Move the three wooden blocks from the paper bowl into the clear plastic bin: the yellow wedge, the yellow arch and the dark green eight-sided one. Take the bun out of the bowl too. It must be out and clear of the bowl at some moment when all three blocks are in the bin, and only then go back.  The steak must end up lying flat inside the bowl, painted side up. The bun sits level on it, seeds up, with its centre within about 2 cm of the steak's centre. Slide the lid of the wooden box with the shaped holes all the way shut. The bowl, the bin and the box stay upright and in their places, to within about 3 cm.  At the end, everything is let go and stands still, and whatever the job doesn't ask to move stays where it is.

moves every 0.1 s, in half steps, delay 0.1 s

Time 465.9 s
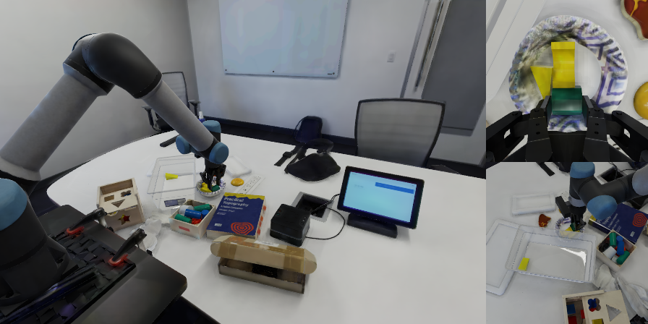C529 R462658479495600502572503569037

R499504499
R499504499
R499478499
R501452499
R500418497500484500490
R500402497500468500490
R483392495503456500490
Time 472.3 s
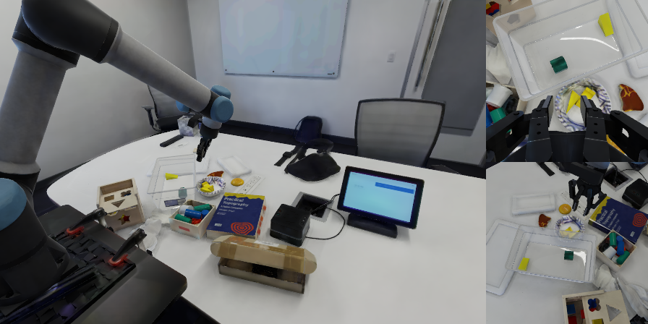C529 R452617473463592510520497598034

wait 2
R506542511502510507500
R518640530504530522500
R523726540507548536500
R515712530506544535500
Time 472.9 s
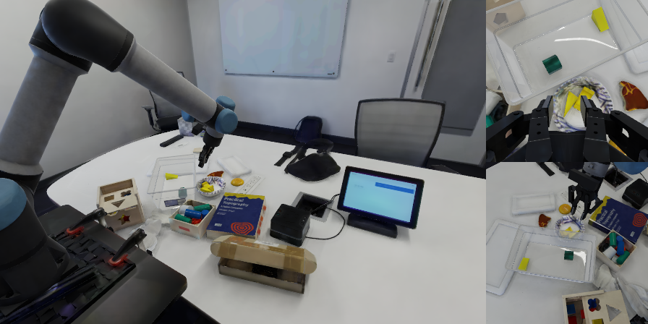C529 R453632476457589516531498595034

R505614513502524518500
R501532501500506506500
hold
hold
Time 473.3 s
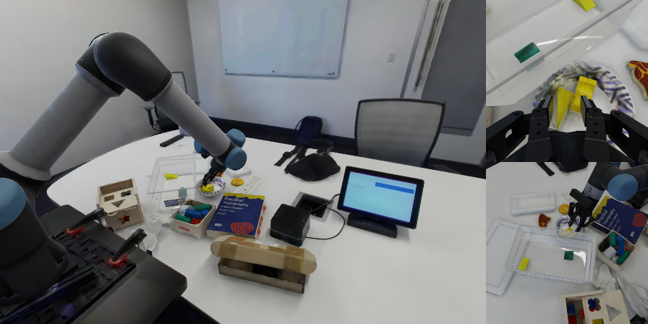C529 R455652479450583524545501589034

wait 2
R494510503
R489520506
R482528508
R483526506
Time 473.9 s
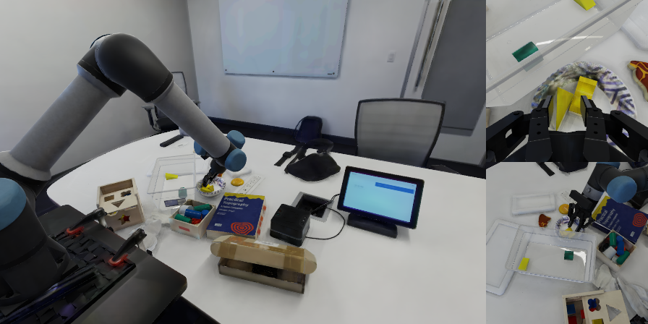C529 R454654479450583525545501589034

R483524506
R485520505
R485518505
R486514503
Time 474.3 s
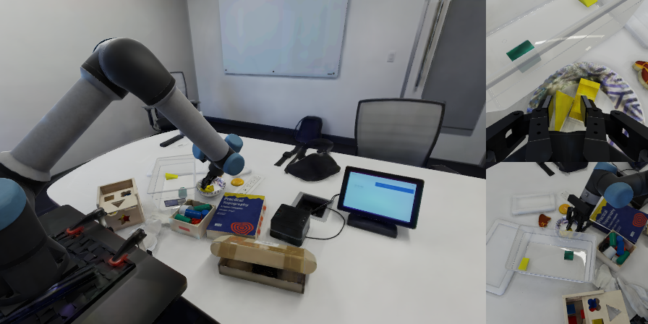C529 R452658480450583525545501589034

R489514503
R489512503
R490512502
R490508502
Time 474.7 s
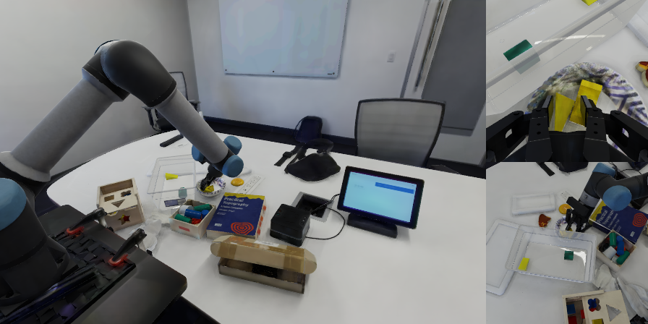C529 R451660481450583525545501589034

R492508500
R493506502
R493506502500500503466
R494504500500500503466
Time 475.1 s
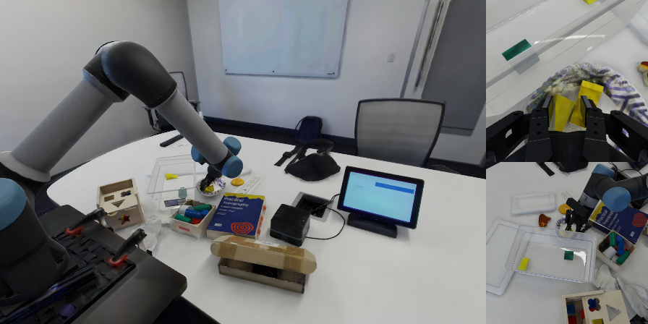C529 R450661481450583525545501589034

R494502500499500501466
R496502499500500500476
R497502500500500500476
R497502500500500500476
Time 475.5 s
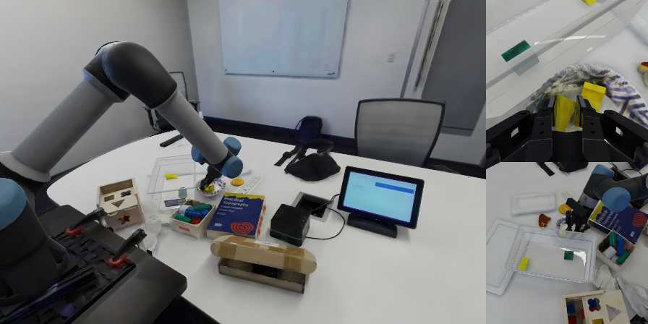C529 R450661481449582525545501589024

hold
R496502499
R497502497
R497502497
R504478496
R511452491
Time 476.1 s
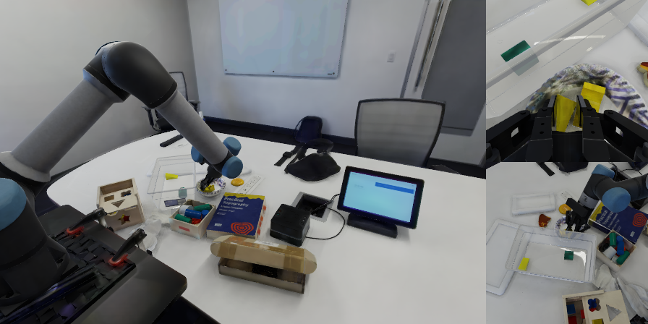C529 R450661481449583525545501589024

R533418482500514500490
R551402474500532500490
R539384476500544500490
R515378481500544500490
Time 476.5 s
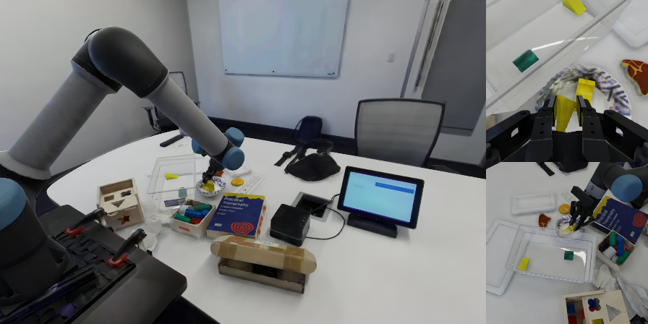C529 R455647478452582530555501583024

R464388494501536499490
R432402503501528499490
R403416514501514499490
R399422516
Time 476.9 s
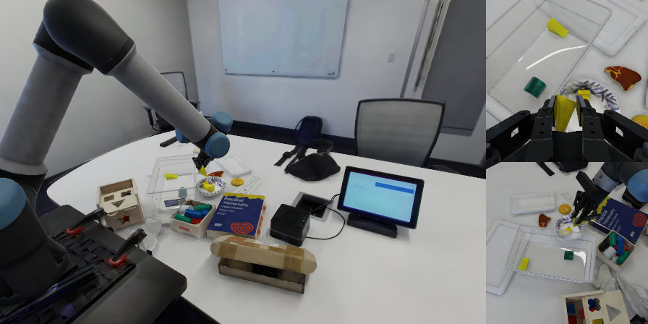C529 R448628477460583540572501570024

R395426517
R393426516
R433450511
R471476506
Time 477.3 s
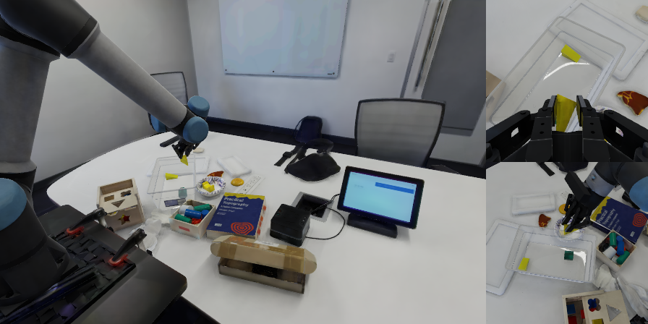C529 R430616480461583540573501569024

R500496503
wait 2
R496510507
R487540520
R471584538
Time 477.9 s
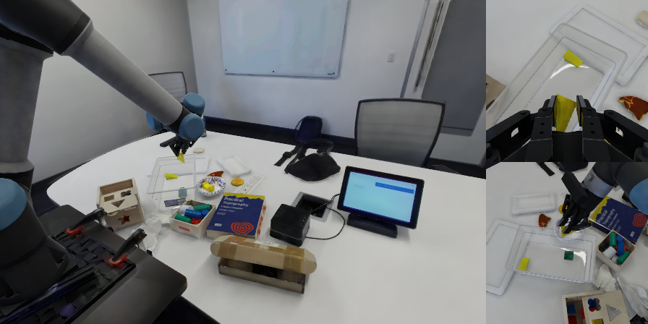C529 R428616481461583540573501569024

R453624552
R436648555
R424656550
R420646538
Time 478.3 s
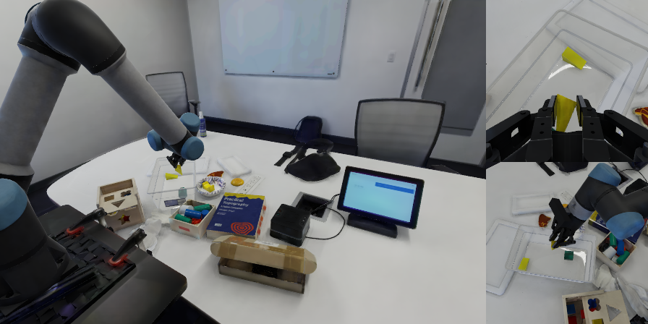C529 R419637489461583541573501569024

R429622524
R451580512
R479538505
R494512500
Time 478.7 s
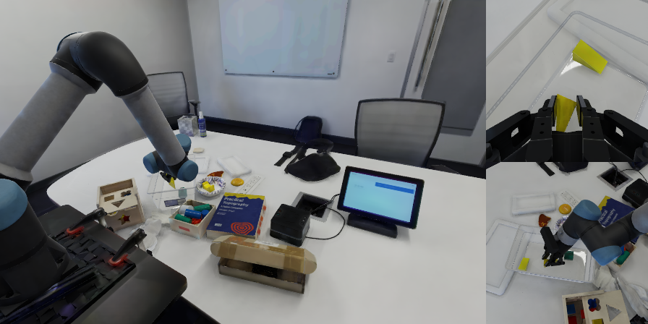C529 R408657494461582541573501569024

hold
hold
hold
hold
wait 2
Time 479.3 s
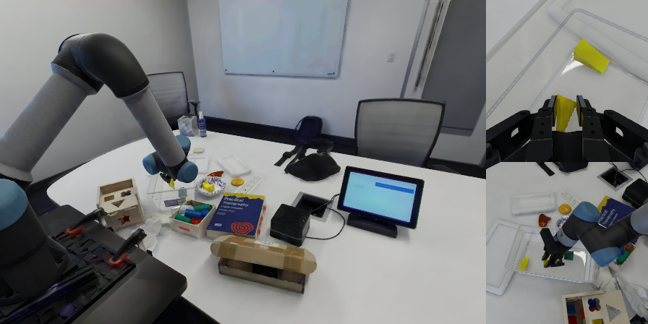C529 R407657494461583540573501569024

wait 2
R497506503
R495512506
R493512507
R496510507
R497506506
R497506503
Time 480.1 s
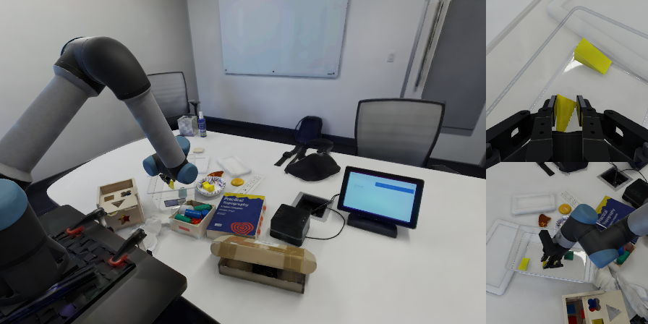C529 R406660495461583540573501569024

R499502501500500500515
R500500500500500500515
R500498500500500500515
R500498500500500500510
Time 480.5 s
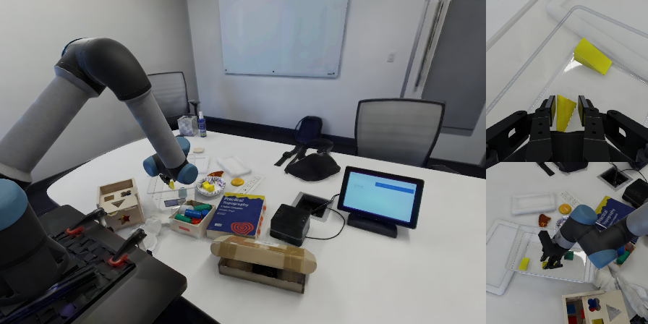C529 R406660495461583540573501569034

R509478490
R520458478
R538426462488498489512
R548408454479496478512
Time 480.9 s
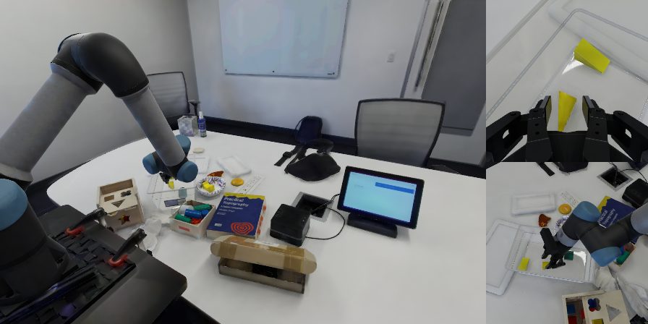C529 R408656493461583539572501569039

R563396452473496473512
R569400455476496476500
R580408462485498486500
R586412468495498493500
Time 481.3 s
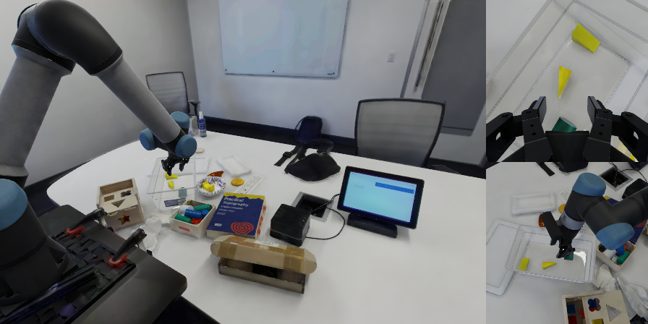C529 R419639484473593525571502571051

R598420476
R601424479
R607428481
R607428481
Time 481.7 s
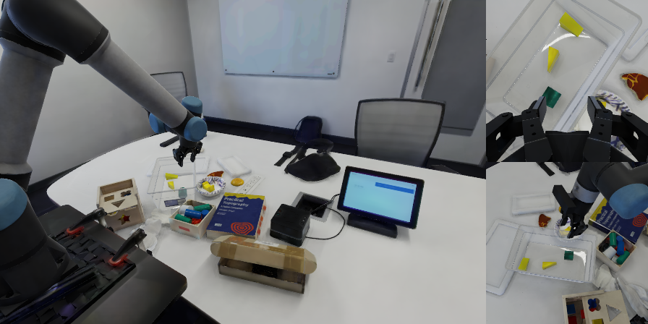C529 R436625480474594524570501571051

R570452488
R532476494
R504494498
R503494500
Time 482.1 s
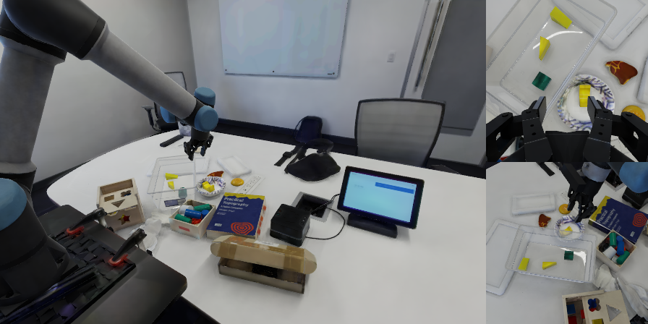C529 R447618478474594524570501571051

R501496499
hold
hold
R510518504
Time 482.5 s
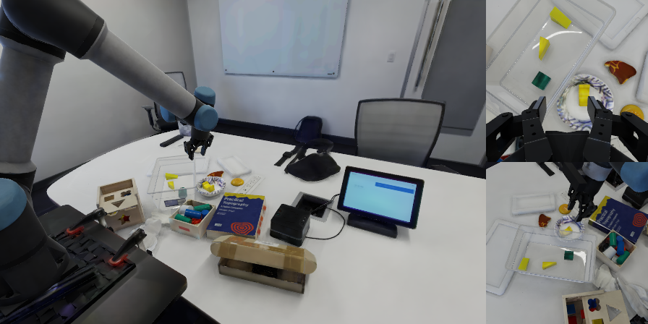C529 R447618478474594524570501571051

R530568511
R555632517
R564676516
R558678507
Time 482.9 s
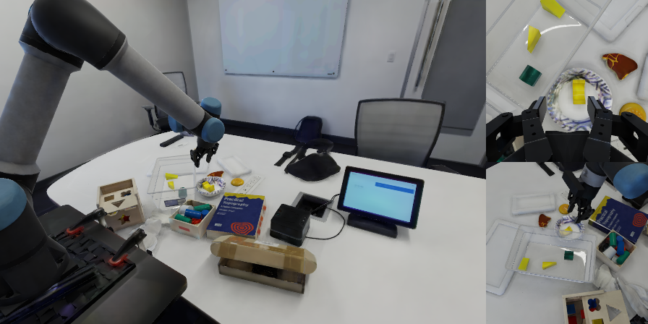C529 R453632480475594525570500571051

R538634503
R517568499
R504520498
R500504497
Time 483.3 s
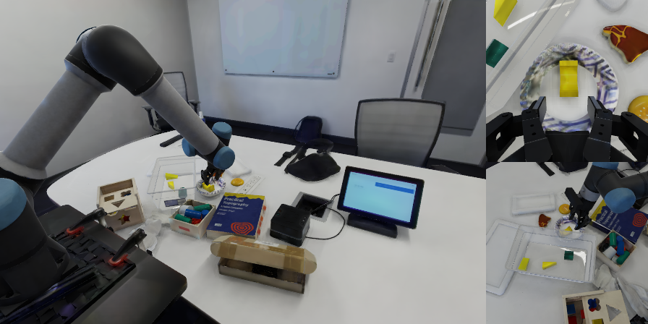C529 R460652481474593525570500571051

R500504497
R499504499
R499504499
R499504499
R499504499
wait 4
R499512504
R498522509497498500500
R496530513
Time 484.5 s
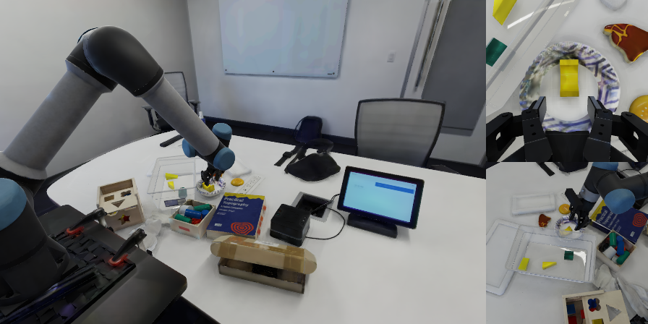C529 R459654481474594524570501571051

R494528516499496499500
R493524513
R493520510
R496516507
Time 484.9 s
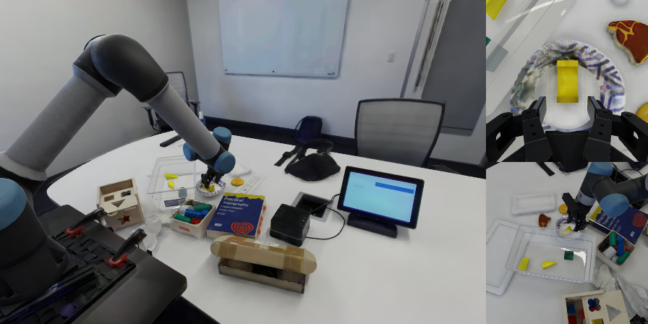C529 R459659482474594523569501572051

R496514507
R496510507
R496508507
R496506507
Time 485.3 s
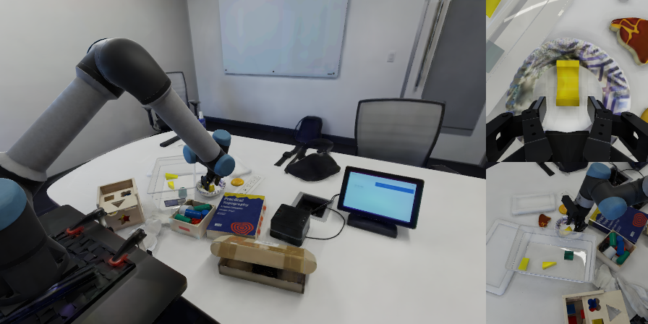C529 R458662483474594523569501572051

R497506506
R497504506
R499502504
R499500504500500500460
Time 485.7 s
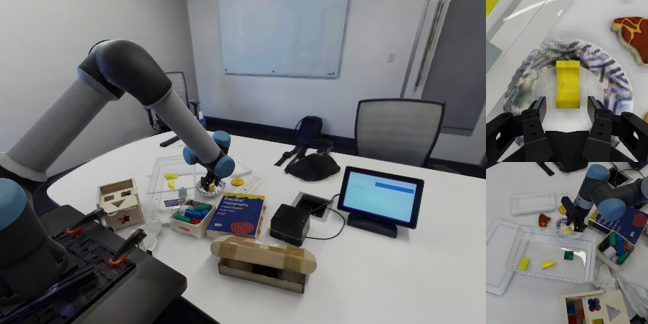C529 R458663483474594523569501572051

R499500504500500500460
R499500504500500500460
R500500503500500500465
R499500501500500500473
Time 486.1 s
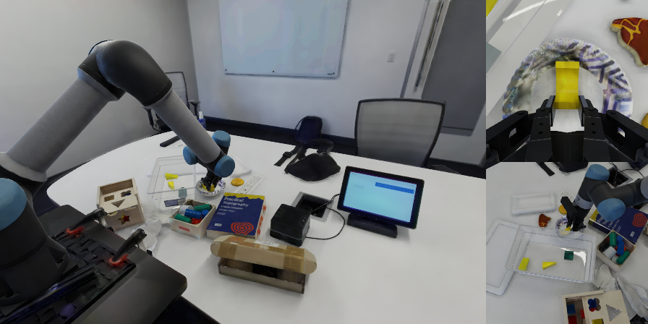C529 R458663484474594523569501572028

R499500501500500500473
R499500501500500500473
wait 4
R501474499
R501448499
R512412490500516500490
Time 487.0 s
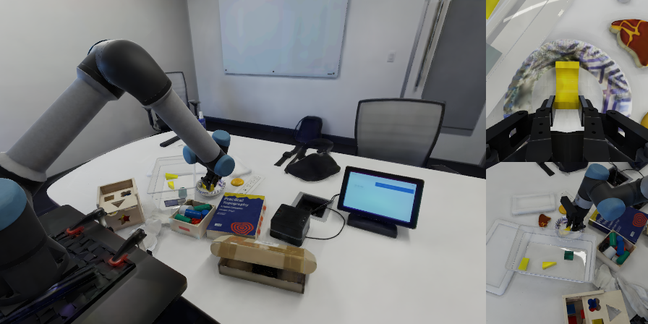C529 R457661484474594523569501572028

R523394481500532500490
R515380478500544500490
R498378485501544499490
R463388499501544499490
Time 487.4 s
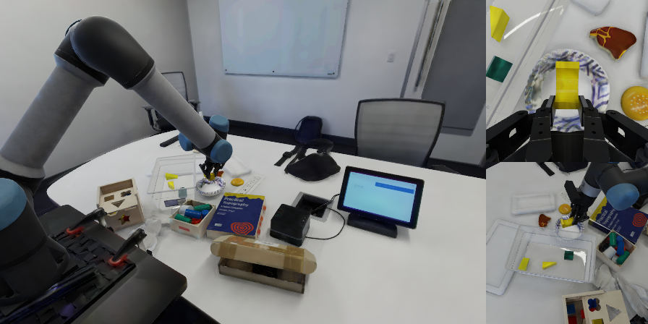C529 R459643481479594527582502558028

R440398510501544499490
R415414522500544500490
R409422525500544500490
R405428527500544500490
